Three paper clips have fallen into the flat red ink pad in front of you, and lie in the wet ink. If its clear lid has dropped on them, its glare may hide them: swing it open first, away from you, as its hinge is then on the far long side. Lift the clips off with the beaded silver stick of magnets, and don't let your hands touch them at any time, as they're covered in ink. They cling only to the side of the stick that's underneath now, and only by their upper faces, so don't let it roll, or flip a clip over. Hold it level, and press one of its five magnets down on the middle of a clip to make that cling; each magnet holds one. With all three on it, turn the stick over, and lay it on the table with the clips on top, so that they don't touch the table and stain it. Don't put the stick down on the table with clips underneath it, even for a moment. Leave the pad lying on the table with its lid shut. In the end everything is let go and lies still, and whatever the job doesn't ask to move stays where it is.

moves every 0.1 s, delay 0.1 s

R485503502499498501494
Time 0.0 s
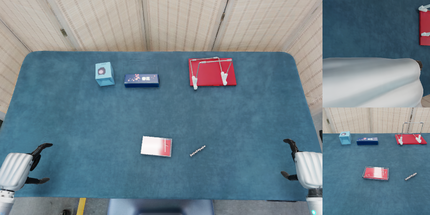C569 R611680271461582542500454589104e622607195 L407680264555579525509464593105e379603194

R471506503498496502493
R462508504498495504500
R474506502499497503500
R474506502499497503494
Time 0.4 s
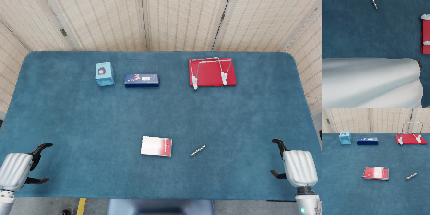C569 R601682271457582538497456590100e621608197 L407680264555579525509464593105e379603194

R468507503498496503494
R461508504498495504500
R474506503498497502500
R475506503498497502494 L514505504498500500500
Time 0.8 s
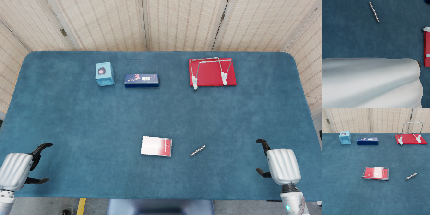C569 R590685272453581534493458590093e620612199 L407680264555579525509464593105e379603195

R469507503498496503494 L527509508496500501500
R461508504498495504500 L535510510495500499500
R474505503499497503500 L523507506496500499500
R474504503499497503494 L523507506496500499495
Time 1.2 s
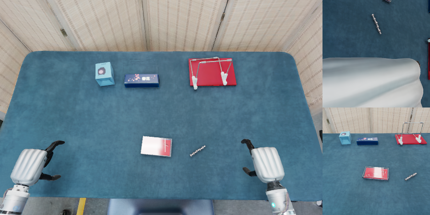C569 R578688273449581529490460591087e619615202 L416683267554581521509469595105e380605198

R469506504498496503494 L528510509495499500495
R461507504498495504500 L536510510495500499500
R474504503499497502500 L524507506496500499500
R473504503499497503494 L523507506496500499500
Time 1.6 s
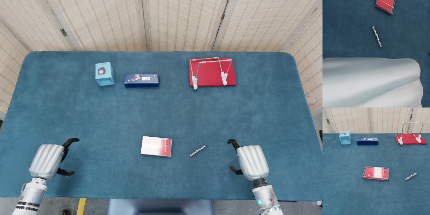C569 R566690274445580525486462591081e616619205 L427687270554583516509475597102e382609202

R468506504499496503494 L528510508495500500500
R461507504498495504500 L537510509495500499500
R474505503498497503500 L524506506497500499500
R474504503499497503494 L524506506496500498500
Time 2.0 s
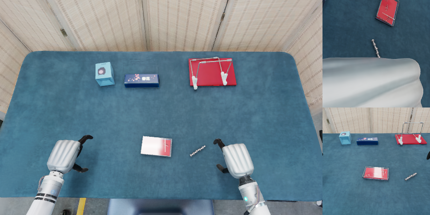C569 R555693275441578520483464592075e613624209 L438690274553584511509482598102e385614208

R468506504499496502494 L527510509495499500500
R461507504498495503500 L537509509495500499500
R475504503498497503500 L523506505497500499500
R476505503499497502495 L523506506497500499500
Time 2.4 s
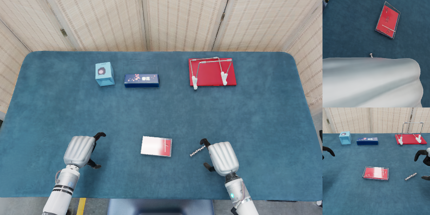C569 R542695275437577515479465591068e608629213 L449694277554584505509488599102e391620216

R470507504499496502495 L527509509495499500500
R469505502498496503500 L529507508496500499500
R469505503498496503500 L527508508496499500495
R466507504498496503500 L530510508495499501495
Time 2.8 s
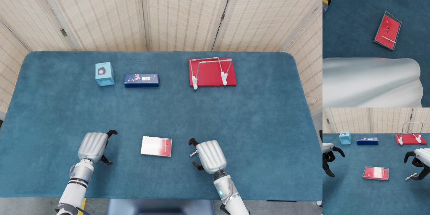C569 R531698277435575510476467591063e604633216 L459698281552585501508494599099e397625222

R476504502499497502500 L523505505497500499500
R479503502499497502493 L519505505497500499500
R477505503499497502493 L522508507496500501500
R471505502499496502500 L528507506496500500500
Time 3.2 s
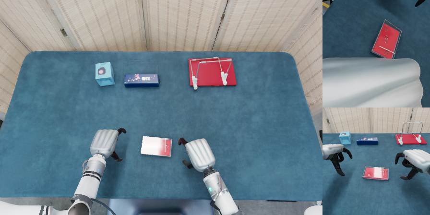C569 R523699277433574506473468591057e600636219 L467701284552585497508499600098e404628227

R473505502499496502500 L526507506496500499500
R476504503499497502496 L521507506497500500500
R479504502499498502500 L520506504497500500500
R480503501499498502500 L518505503
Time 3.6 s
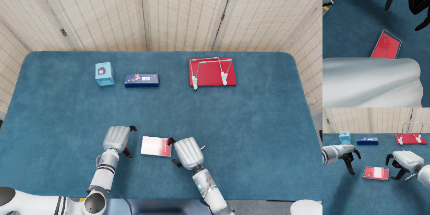C569 R513701278431572502469468590053e594639222 L476703286552585493508504600098e412630232

R481503501499497502500 L517504504498500500500
R488502501 L510503502
R491503501499499500495 L509502501498500500500
R491505502499499500495 L509503502
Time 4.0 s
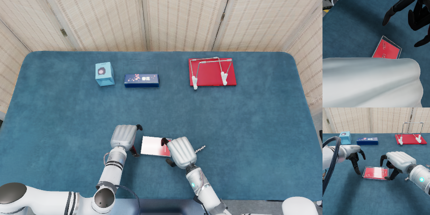C569 R507703278430571499468469589050e591641223 L481705288552585491508506600097e417631235

R492503501 L508502501
R496504500 L507502500499501499500
R498506500 L507502501
R498506500 L508502501498500500500
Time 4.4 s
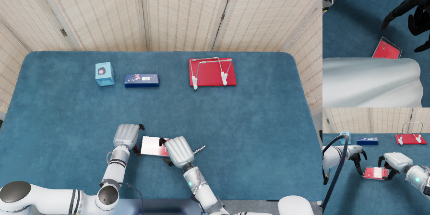C569 R505704279430571498467469589047e589642224 L484706289552585490508507599097e420631236

R498506499500500501494 L508502501
R498506499500500501494 L508502502
R499506498 L508503501
R499503499 L506502500
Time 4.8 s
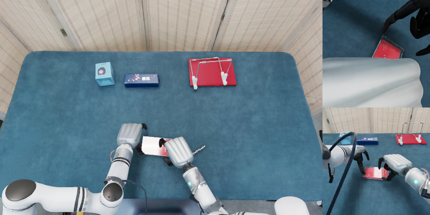C569 R505707279429571499467469589040e587643223 L487707290552585488508509599097e423632237

R499502499 L503500500
hold
Re498498504
Re499498504
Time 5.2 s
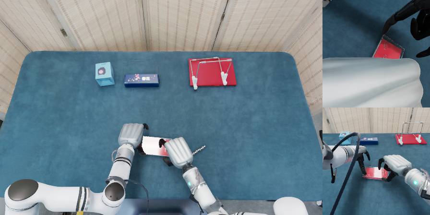C569 R505707278429570499468469589040e587643223 L487707290552585488508509599097e423632237

hold
hold
hold
L502508495499500500494
L503515491498500500494
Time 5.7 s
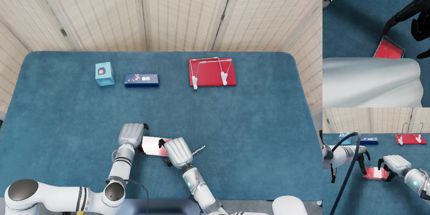C569 R505707278429570498467469589040e587643224 L487708290552585488507509599094e424632236

L504512491
L501511496
L500512499
L500510497
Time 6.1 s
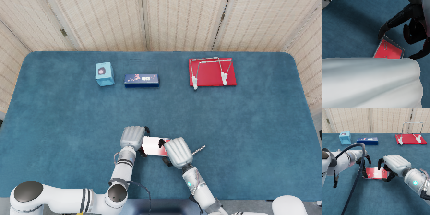C569 R505707278429570498467469589040e586643224 L488712288552584487508511599092e425634235

L501506498500501500494
L501504499500501500494
L501503499500500500480e504497504
L501502498500500500482e504496504
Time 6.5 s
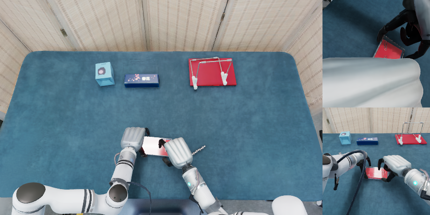C569 R505708278429570498467469589040e586643224 L489715287553584487508511599077e426635235

L499501499500500501494
L498500500500500500494
Re499497505 L498499500497500501494
Re499497505 L498499501494500501504
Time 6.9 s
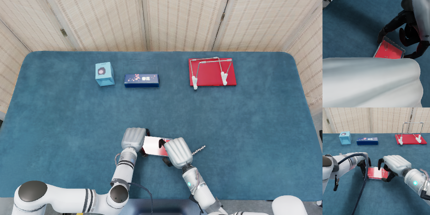C569 R505708278429570498467469589040e586643224 L489715287552584486509511599077e427634236

L500497501490499501500
L500496501486499501500
R501501501502502493500 L500496501485499501500
R501503502504504487500 L500496501485499501500
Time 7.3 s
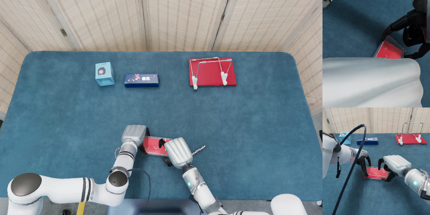C569 R505708279431573500467469589040e585643225 L489713288550582473508527596077e427627241

R496502501504505488500 L500496501487499501500
R496503500504505488500 L500497501488499501500
R496501499502503494500 L500498500493499500500
R496499499
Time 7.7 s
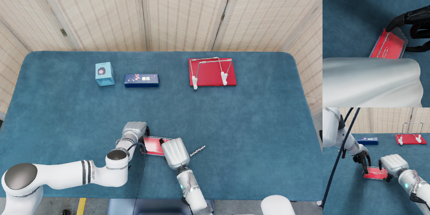C569 R505709279447584509466469589040e581646224 L488711289549577459507543590077e429620245

hold
hold
hold
hold
hold
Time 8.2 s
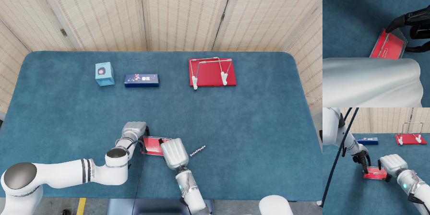C569 R505709280447584509467469589040e580646224 L488711289550576459507544590077e429620246

hold
R500503504
R500505510
R501506514
R501506514
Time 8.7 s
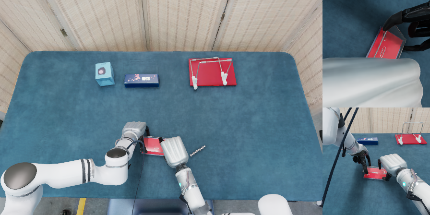C569 R505711283447584509467469589040e579646225 L488711289550576459507544590077e429620246

R501504508 L500500500500500500514
R500501502 L500500500500500500511
L500499500500500500511
Re497497506 L500497501500500500510
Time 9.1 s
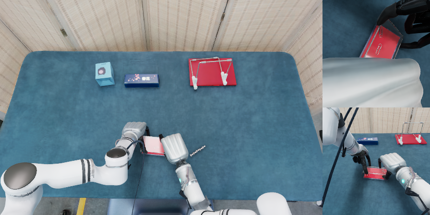C569 R506711285447584509467469589040e578646226 L489712288550576459507544590081e428619246

R500494501e499493509 L488489502501500500506
R500487503 L476481504
R501490503 L479486506
R502490506498500500490 L478487502505501500500
